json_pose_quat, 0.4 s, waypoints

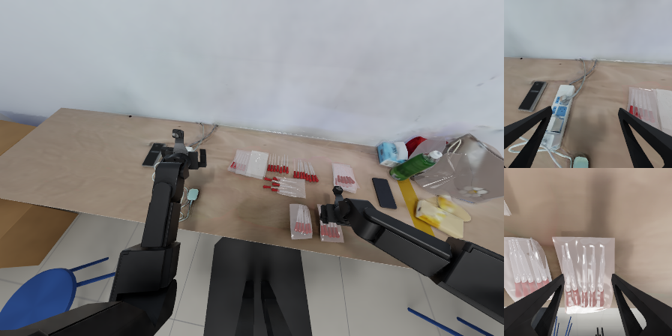R 330 -293 35, 0 -1 -100, -11 -99 1, 71. L 552 276 199, 84 9 -53, 3 -99 -13, 99. Base. Camera 219 25 647, 50 1 -87, 1 -100 -1
{"right": {"position": [0.330, -0.293, 0.035], "rotation": [0.003, 0.998, -0.056, 0.000], "gripper": 0.071}, "left": {"position": [0.552, 0.276, 0.199], "rotation": [0.064, -0.875, 0.019, -0.479], "gripper": 0.099}, "base": [0.000, 0.000, 0.000]}

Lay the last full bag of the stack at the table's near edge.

{"right": {"position": [0.315, -0.287, 0.020], "rotation": [-0.002, 0.999, -0.054, 0.002], "gripper": 0.064}, "left": {"rotation": [0.063, -0.875, 0.019, -0.480]}}
